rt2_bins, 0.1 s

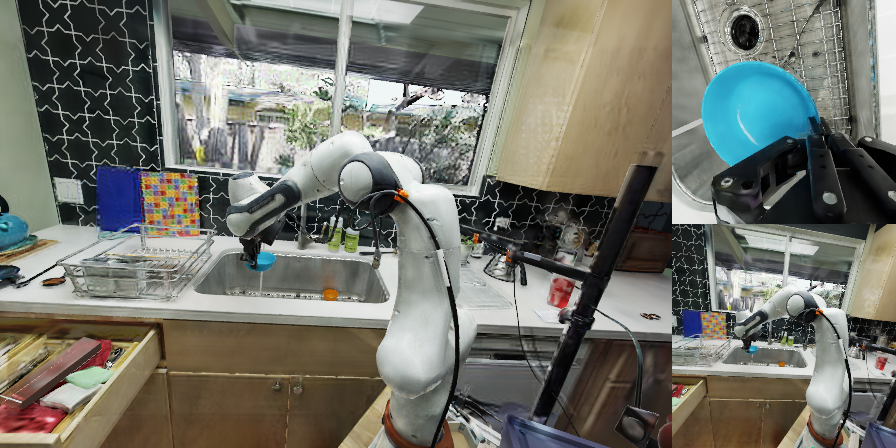R 649 -50 88, 15 -24 -96, -50 82 -28, 4. Camera -112 478 539, 59 -75 -29, -77 -64 10

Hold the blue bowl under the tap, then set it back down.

0 142 113 128 128 128 128 255
